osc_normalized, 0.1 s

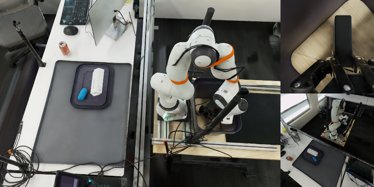R 31 303 65, -21 -23 -95, -77 64 2, 27. Camera 609 -148 1454, -45 -3 -89, -7 100 0

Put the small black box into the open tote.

[0.000, 0.000, 0.000, 0.000, 0.000, 0.000, 1.00]
